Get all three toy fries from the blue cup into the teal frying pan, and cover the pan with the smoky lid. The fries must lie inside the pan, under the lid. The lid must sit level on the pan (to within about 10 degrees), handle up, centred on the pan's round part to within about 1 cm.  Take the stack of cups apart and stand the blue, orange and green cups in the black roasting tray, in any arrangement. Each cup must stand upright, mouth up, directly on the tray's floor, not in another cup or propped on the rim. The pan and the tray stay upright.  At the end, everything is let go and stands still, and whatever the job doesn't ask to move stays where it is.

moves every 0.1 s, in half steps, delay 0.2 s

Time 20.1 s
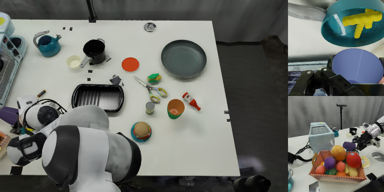C564 R359728337427565522472502404077e477626273

R491508510506488547490
R483508511503496533490
R475514502499498520490e504594479
R469516493497496510490
R475516491497494503490
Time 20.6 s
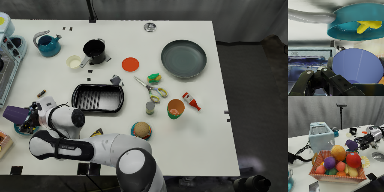C564 R363727338412543519480502402077e501660264

R484520491496494500490
R487520494494500490490
R490516497493506481490
R493510499489514468490
R500508504488522453490
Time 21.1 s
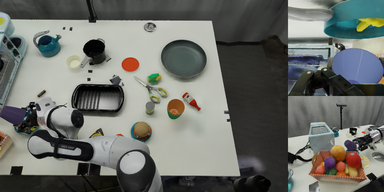C564 R359727338410541517481501402077e498663265

R507502508487526445490
R517490515489530440490
R529478523489534440490
R540472529490538442490
R548468533489542446490
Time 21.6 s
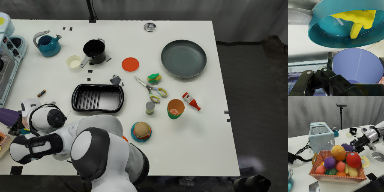C564 R352732336423560520471495404077e478637275

R550468534489544451490
R549470532488544453490
R546472529484544455490
R543468532481546458490
R536464535481546463490
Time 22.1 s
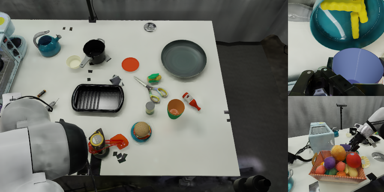C564 R353732339450583525452497413077e444606270

R533462539478546466490
R533462539476546467490
R534460542475546469490
R534458542475546469490
R532458543471546471490
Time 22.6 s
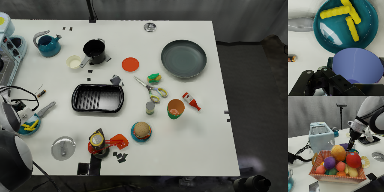C564 R355730340478596518433498426077e424597259

R528458543470544473490
R522462545469544476490
R517470547469544476490e463566530
R516474550467544477490e463588541
R509476550468544478490
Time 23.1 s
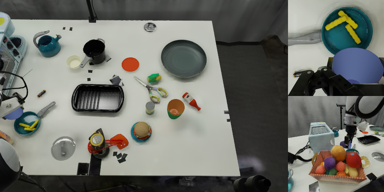C564 R358723341500600498418499443077e419600258

R504486548479534485490
R503494544490524491490
R502498538499516496490
R504496531501512497490
R507490527504512499490
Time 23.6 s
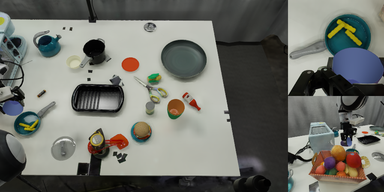C564 R359720344508598480410499457077e414611263

R510486524504512499490
R510486520504508499490
R507490512
R503496503
hold
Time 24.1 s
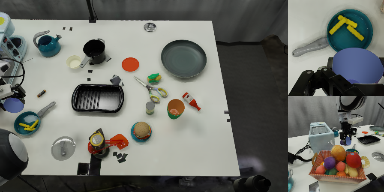C564 R360719348508598481408500461077e414614264

R501504497
R501504497
hold
hold
hold
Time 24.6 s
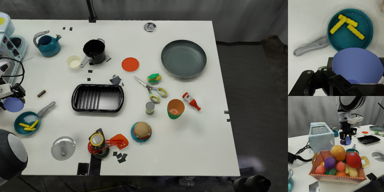C564 R360719348508598481408500461077e414614264

hold
R513498501495508498490
R525498503490518497490
R544496508483530496490
R553494515479540496490
R560494521477544496490
R561496523475546497490
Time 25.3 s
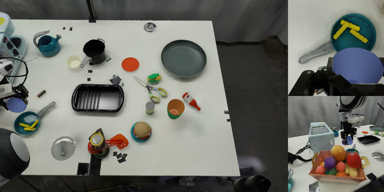C564 R364719347509596475405501470077e415615265

R559498524474548500490
R556498523474548500490
R557498524475548502490
R555498525474548504490
R555496525474550506490
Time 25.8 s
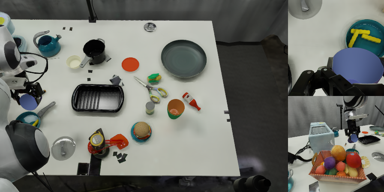C564 R377717349501591458400501500077e422624272

R555496525475550508490
R555496525476550510490
R555494523476550510490
R554492521475550512490
R554490521476550514490
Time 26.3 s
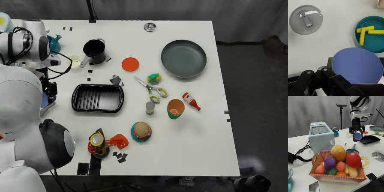C564 R390717352483582445405501530077e432635278

R555490523477550518490e572522514
R556488523478550520490e575500509
R557484518478552520490e575478504
R555482514478552520490e574464501
R553482513478552522490
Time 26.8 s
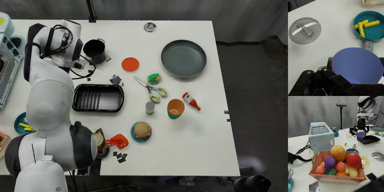C564 R402717356460572443419500558077e444641281

R551480514481552523490
R551476514483552522490
R552474511484552524490
R549476510484550524490
R548478507484550526490
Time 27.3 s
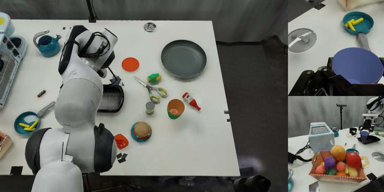C564 R414716360434558452441499580077e458637281

R539488506486552525490
R535498506488552524490
R522510502491550525490
R514518498493548526490
R502512495497534519490
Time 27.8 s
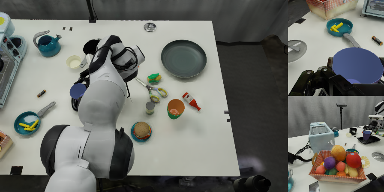C564 R425717363414542472469499595077e469631278

R494512490498524512490
R488510492499516507490
R484508493500512504490
R485508495501508502490
R490506496
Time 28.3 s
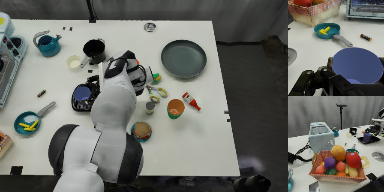C564 R427723363406532488487500599077e474630277

R490508497
R491508499
R491512499
R491510499
R492506501
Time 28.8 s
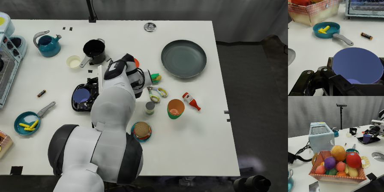C564 R425725362406532489489501599077e474629277

R493504503
R493502505
R493502505
R494500502
hold
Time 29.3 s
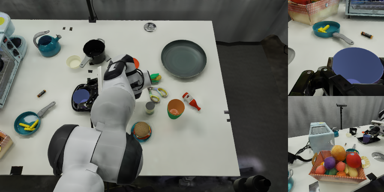C564 R425726362406532489489501599077e474630277

hold
R504496499
R504496499
hold
hold
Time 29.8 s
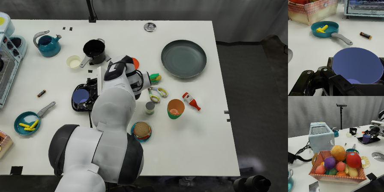C564 R424726362406531491490500600077e474629277

hold
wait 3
R500500500500498500514
R500500500500498500511
R500500500500498500511
R500500500500498500506
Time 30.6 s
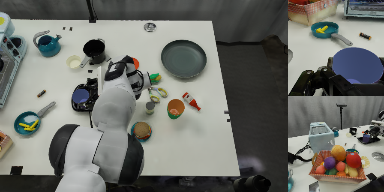C564 R424726362405531491490500600079e474629277

R499472498
R499444498
R524432495500492489500
R548430485500484478500
R575446477499480470500
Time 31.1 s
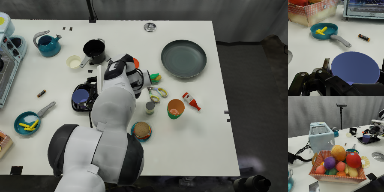C564 R424723363406532491490498599087e474627276

R590464472498478468500
R597480472498478468500
R597490474498478468500
R597498478501478470500
R596498481501478470500
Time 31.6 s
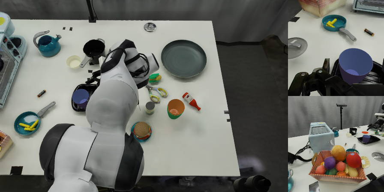C564 R438713361414548483479497598087e474618273

R596498481503476471500
R598498482506476472500
R598498482506476472500
R598498482506476472500
R598496482507476474500
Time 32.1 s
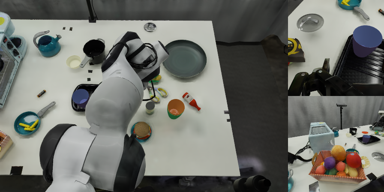C564 R456713358426563476467498595087e475616272

R598496482509476473500
R600494479509476473500
R600494481509476473500
R599494484510476472500
R601496488513476473500
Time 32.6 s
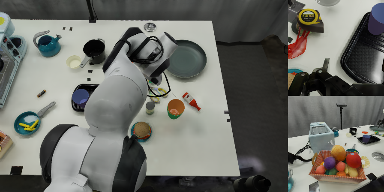C564 R475712355441576472456499590087e476614271

R601498489515478472500
R601500488515478472500
R599500484515478472500
R598500480514478475500
R595498479516478474500
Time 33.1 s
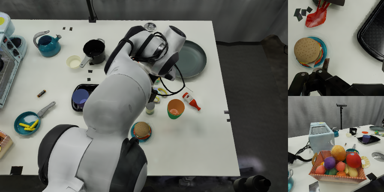C564 R493711353458587473444499583087e476611269

R597498478516478476500
R597496478516478476500
R596496476516478476500
R596500476518478475500
R594502477519476477500
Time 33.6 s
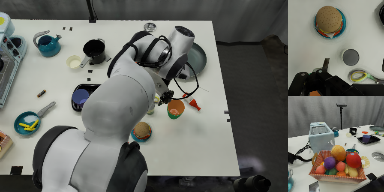C564 R512711351474594479434499575087e476605266

R565502480513482484500
R559504481511484485500
R556506484513484484500
R557508486513484484500
R543506485511486489500
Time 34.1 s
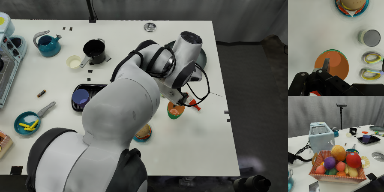C564 R527711349487598488427499568087e476601263

R535510486509488490500
R532512489509488490500
R529514491507488491500
R524514490507490491500
R522512491505490491500
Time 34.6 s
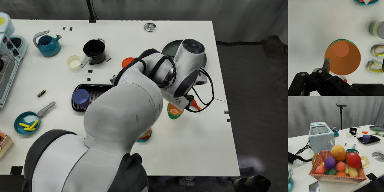C564 R533713348494600495422499563087e477598261

R522512491505490491500
R523510493506490493500
R523508493506492493500
R519504493504494494500
R512502493503496497500
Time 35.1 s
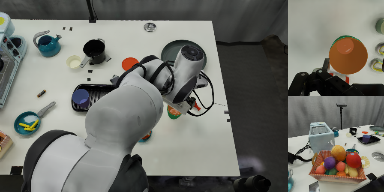C564 R536716348498600499419499559087e477598261

R509500494
R507498497
R507498497
R508498499
R506498498
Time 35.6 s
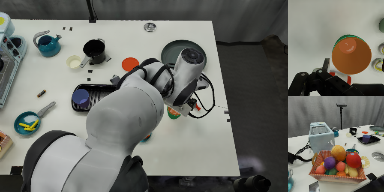C564 R537717347499600500419499559087e477597260

R504500499
hold
hold
hold
hold
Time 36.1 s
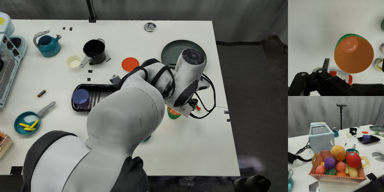C564 R538717347500600500418500558087e477597260

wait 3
R503508503
R507518506
R507532508502500499500
R508546510
R508558510
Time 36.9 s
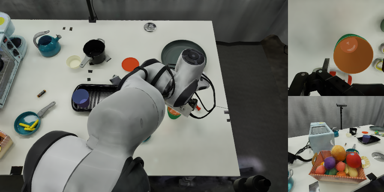C564 R538717347500600501418500557087e477597260

R507564508
R506550509
R506534510
R505518513
R505510513
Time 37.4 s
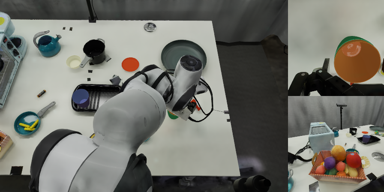C564 R539725347500600501418500557087e479600262

R505508513
R505508513
R505508513502500499460
R504510511502500499460
R503508507500500500460
R503506503500500500460
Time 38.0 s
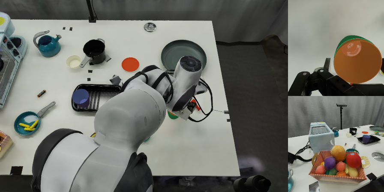C564 R539725348501600501418500557080e479601262

R502506499500500500460
R501506497498500501460
R500506496
R500506496
R500506496
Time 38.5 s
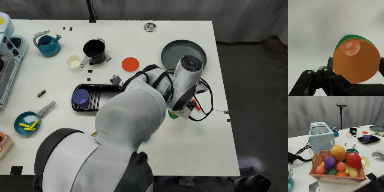C564 R539726349501600502418499557076e479602263

R500506496
R495494487494500502490
R489484478491500504490
R488446477491500504490
R488410475490500502490
R491370484
R494340491497500499490
R494368490
R493410483
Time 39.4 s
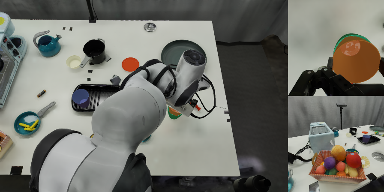C564 R539718348499600499418499557076e478600261

R493452477
R492478475495502498490
R492484475495502498490
R492482480
R491480484
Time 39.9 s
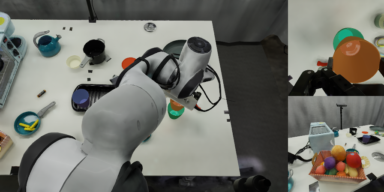C564 R540706349499600500418499557076e477594258

R494482490
R495488493
R499496496
hold
R503506503
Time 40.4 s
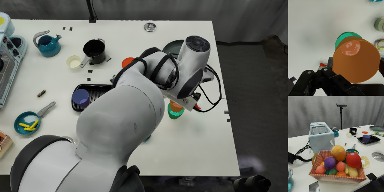C564 R538703346500600499418500557076e476592256

R502506506
R502504506
R502504506
R504504505
R504504505
R504504505
R504504505
R497486508
R489466511
R464460517502502499490
R441456519500504500490
R419466518
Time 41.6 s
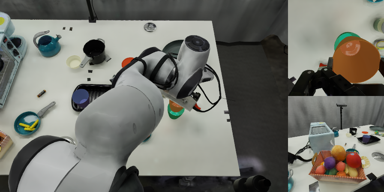C564 R538702347500600499418500558076e475591256

R407478516498504501490
R405492510
R406502508499504503490
R408506507
R411506510501504502490
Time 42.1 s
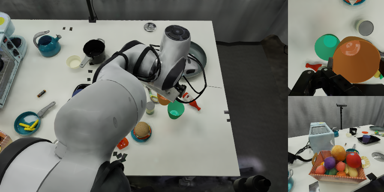C564 R523699353500600499419501559076e470590256

R410506512503504501490
R409506515504504500490
R410506517504504500490
R410506517
R410506517504504500490
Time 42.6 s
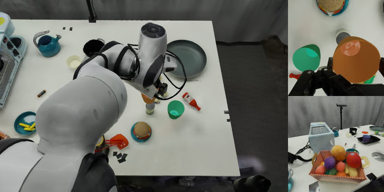C564 R507702357500600498421501561076e464589257

R412508516
R412510516504504500490
R412510518
R413512520504504499490
R414512522
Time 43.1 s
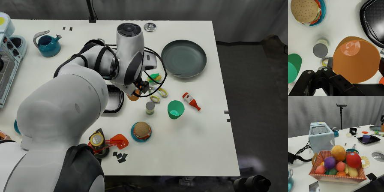C564 R490705362500600499422500563076e459589258

R415516524504504499490
R415518525
R416520527503504501490
R417520529
R417520535504504500490
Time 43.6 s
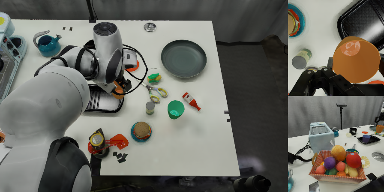C564 R472707365500600500424500564076e453590259

R418520537504504500490
R419526539504504500490
R419532539504504500490
R430542541502504499490
R444548538502504499490
